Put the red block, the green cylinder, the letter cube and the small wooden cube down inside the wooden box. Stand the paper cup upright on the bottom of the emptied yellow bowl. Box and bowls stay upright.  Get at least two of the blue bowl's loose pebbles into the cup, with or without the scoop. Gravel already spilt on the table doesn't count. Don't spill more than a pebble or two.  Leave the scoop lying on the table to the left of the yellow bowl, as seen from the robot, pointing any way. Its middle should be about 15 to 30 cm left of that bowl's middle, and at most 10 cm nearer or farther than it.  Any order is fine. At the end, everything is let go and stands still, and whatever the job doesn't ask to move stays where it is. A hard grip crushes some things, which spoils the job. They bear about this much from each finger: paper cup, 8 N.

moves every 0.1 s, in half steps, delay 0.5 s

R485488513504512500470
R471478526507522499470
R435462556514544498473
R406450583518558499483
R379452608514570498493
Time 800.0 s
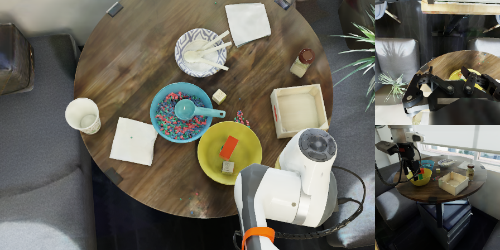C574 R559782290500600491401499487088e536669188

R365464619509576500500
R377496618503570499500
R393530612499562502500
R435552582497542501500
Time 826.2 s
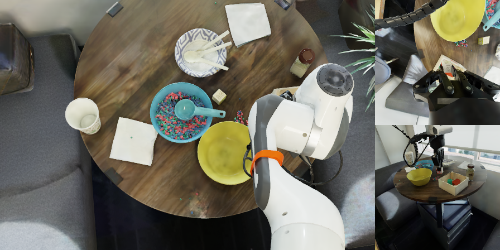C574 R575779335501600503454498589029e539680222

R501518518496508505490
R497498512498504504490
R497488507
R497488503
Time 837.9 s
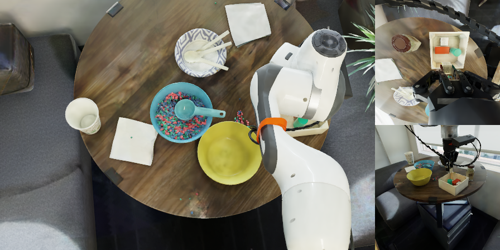C574 R569786348499600499510499401029e546689235

R501496494
R500494496
R500494496
R499496497
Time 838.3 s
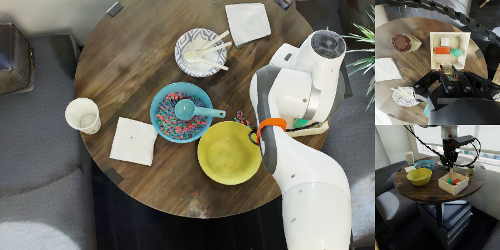C574 R570787348500600499512499401029e546689235

hold
hold
hold
hold
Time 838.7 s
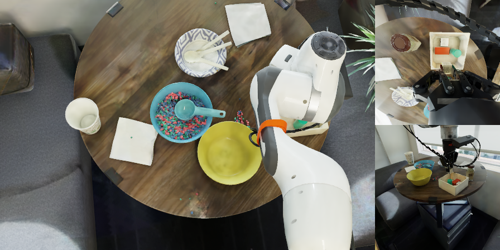C574 R570786348500600500512500401029e546688235

hold
hold
R505514504
R508528506
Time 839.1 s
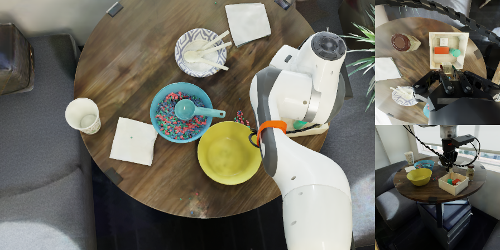C574 R570786347500600499512499401029e546688234

R508528506
R508524506
R506516507
R505510509
R503506508
R503504508
R504520506
R504536506
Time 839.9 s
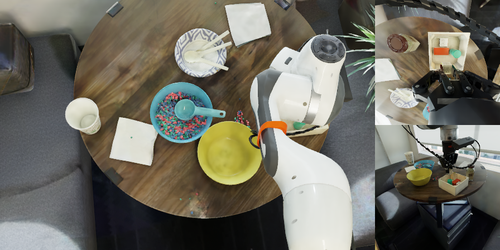C574 R570789347500600499512499401029e546688235

R502562505
R503582503
R503578499
R502568496
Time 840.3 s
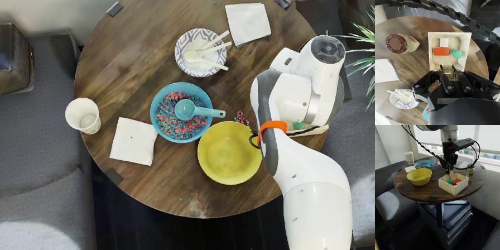C574 R570790347500600500512500401029e547689236

R500538496
R500514496
R501500494500502500514
R501496494500502500508
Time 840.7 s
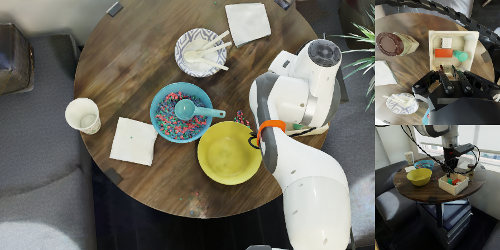C574 R571800348500600500512500401029e548692238

R499496493500502500508
R499496493
R497474488
R495450482
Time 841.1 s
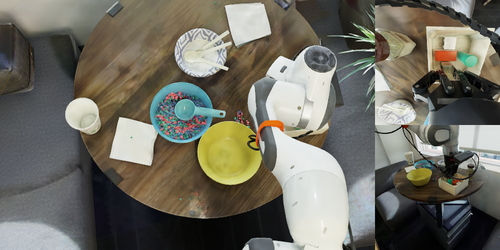C574 R571805349500600499513499401029e548694240

R495410482
R494376480
R458358472497510501510
R421354471497516501510
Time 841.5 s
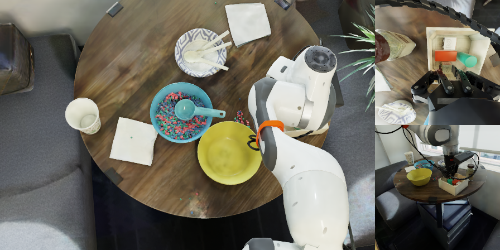C574 R571805349500600500512500401037e548694240

R363394469497528503508
R319436465496536505500
R295476458496540505500
R292496451496542505500
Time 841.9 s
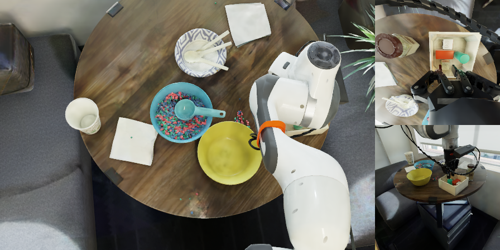C574 R571793348501600501512501401039e546690236

R322520451497540503500
R353536456497536503500
R413548465499528502500
R459554475499518502500
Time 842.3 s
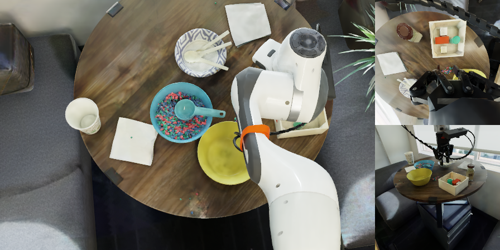C574 R554779348501600502502502400047e541684231

R490538483499512502500
R501522487500510500500
R501508494500508500500
R500500496500508500500
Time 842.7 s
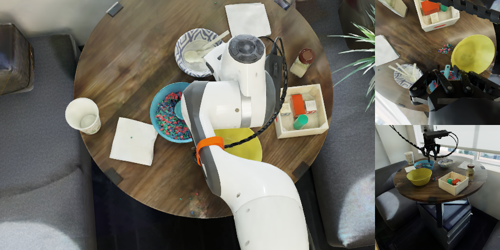C574 R525783343500600500485500401047e533682228

R498500495500508500500
R498500495500506500500
R498500495
R498500495
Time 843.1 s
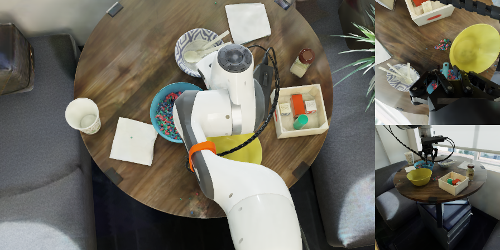C574 R524787341500600500482500402047e533682229

R498498495
R500498496
R500498496
R499496497
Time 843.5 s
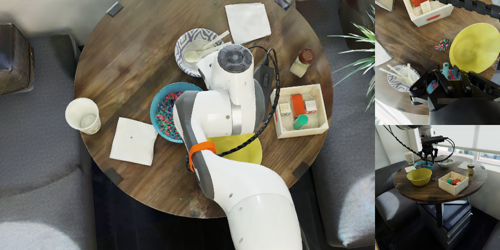C574 R524788341500600500480500402047e533682229

R499496497
R499496497
hold
hold
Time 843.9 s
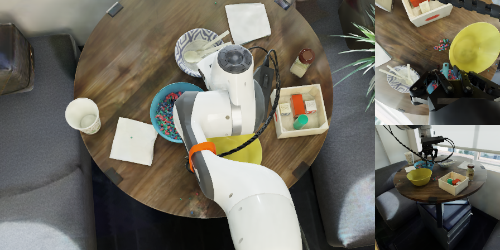C574 R524788341500600500479500402047e533682229

hold
hold
hold
R497514503500496500500
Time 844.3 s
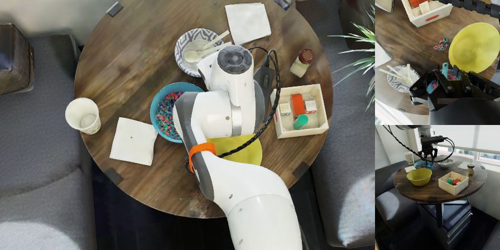C574 R524787341500600500480500402047e532682228

R494528504500492500500
R494528504500492500500
R498522505500492500500
R500516509500494500500
R502510510
R504508511
R504508511
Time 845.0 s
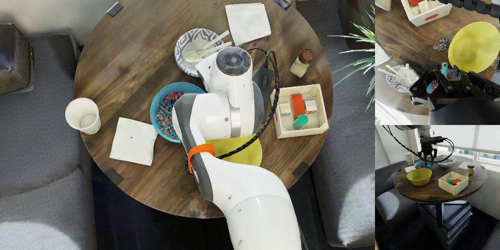C574 R523788340500600500480500402047e532682228

R502520510
R502528510
R501526507500498500460
R502518505500498500460
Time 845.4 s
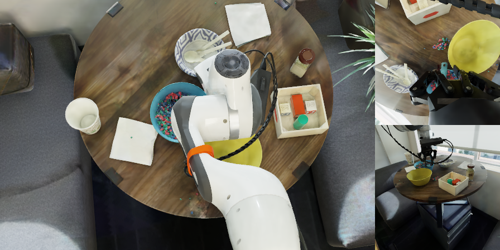C574 R522790340500600500481500402047e532682228

R502508505500498500460
R503500503500500500467
R503498503500500500476
R503498503500500500482
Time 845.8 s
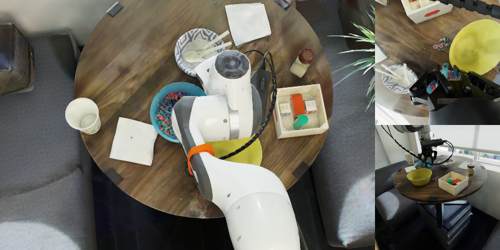C574 R522793340500600500482500402044e532683229

R503478499500500500482
R503458493500500500482
R501420492
R501388487
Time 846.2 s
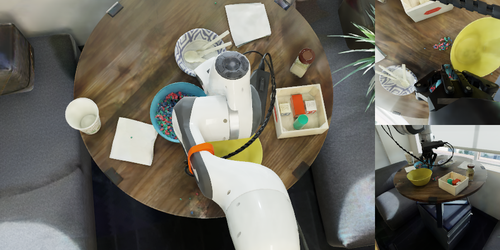C574 R522794341500600500483500401019e532683230

R477380453498488505490
R450386421497478512490
R419426378494464517490
R399464345495456522490
R392496325494450524490
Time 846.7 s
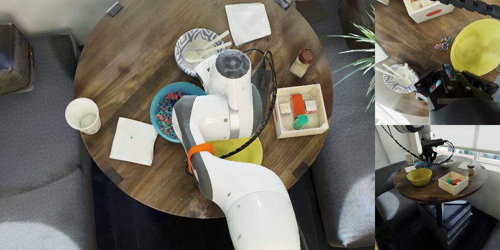C574 R523790341500600501483501401019e532682228

R394510316496448524490
R410538335497454525490
R422560356498462528490
R450590396498476528490
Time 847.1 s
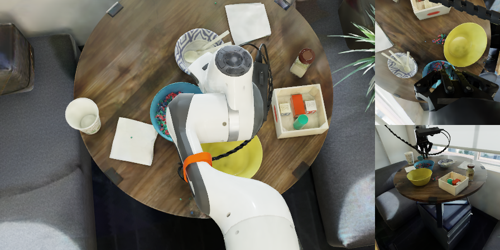C574 R514775332493600500498500400019e530676217

R472610430497488527490
R489598462496496523490
R497580481496500518490
R499546493498500510490
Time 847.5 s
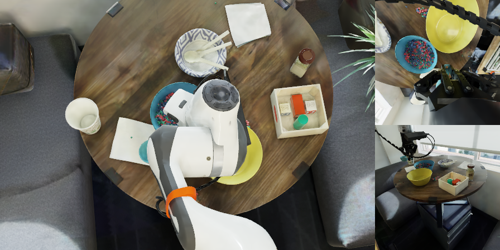C574 R498779310481598493523498403019e528672206

R498520499499502506490
R496502500
R494494499
R495492498
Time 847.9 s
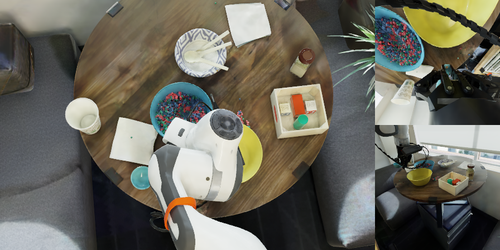C574 R495794301470595490529499404019e528671205

R495492498
R495494498
R497494497
R499494497
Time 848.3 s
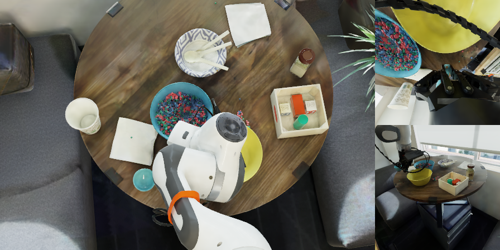C574 R495797302469594490529499404019e528672208

R500496496
R500498496
R501500494
R501502494
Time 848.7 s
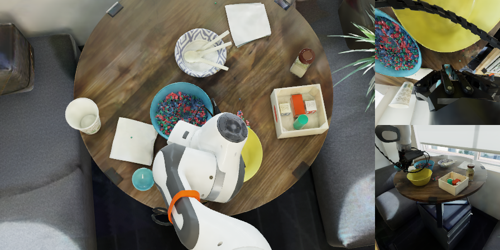C574 R495797302468594490528500404019e528672207

R501502494
hold
hold
hold
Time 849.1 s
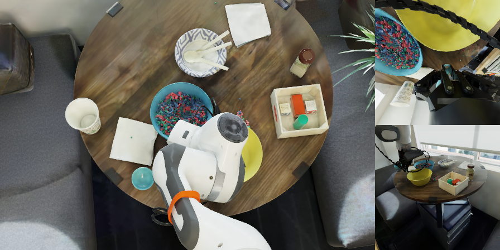C574 R494796302467594491528500404019e528672207

hold
hold
R500522500
R500546500
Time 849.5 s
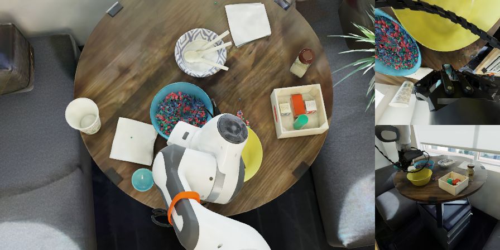C574 R494796301467594490528500404019e528672207

R501562503
R499574506
R498560510
R497542512
R496524514502498501524
R496514514502500501524
R494508513502500501524
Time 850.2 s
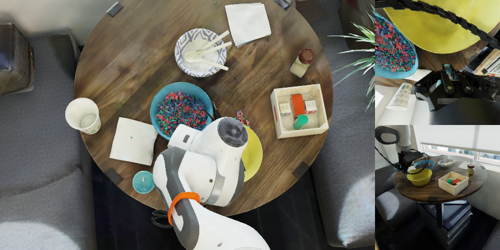C574 R495800300467594490528500404019e528672208

R495506511500500500515
R494482508500500500505
R495460506
R498424504501494492500
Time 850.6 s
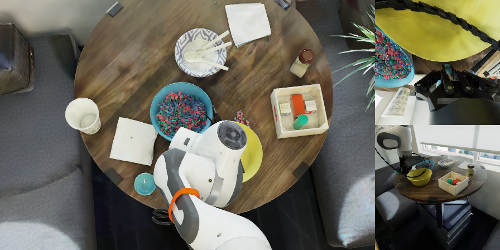C574 R495806300467594490528500404028e528674212

R500394496503488484500
R503364503512474464528
R501346512517462446528
R491374555519444452526
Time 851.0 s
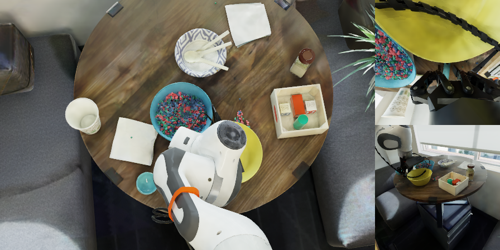C574 R495806301467594491528501404043e528674212

R482412595518432464516
R482464628511422474507
R488506648506414481500
R494556631499438487500
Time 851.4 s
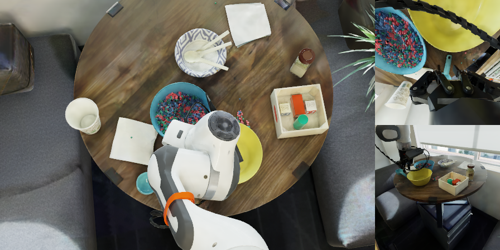C574 R495791305479598493540502409054e527672207

R494590607495464491500
R497592566494484493500
R499578541496492494500
R501542522500496496500
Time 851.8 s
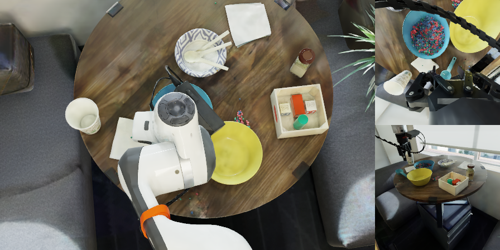C574 R490778319496600502572504431071e525673209

R502514514501498494500
R507494510502498495500
R507488508502498495500
R508492506502500495500
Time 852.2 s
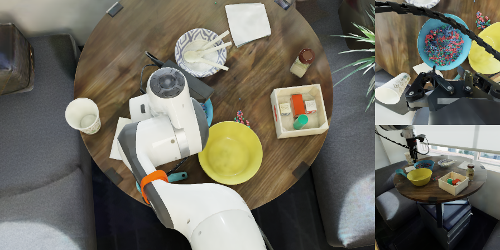C574 R489791330498600499581502442071e525680224

R510494502501500494500
R509496500
R507496499
R506498496
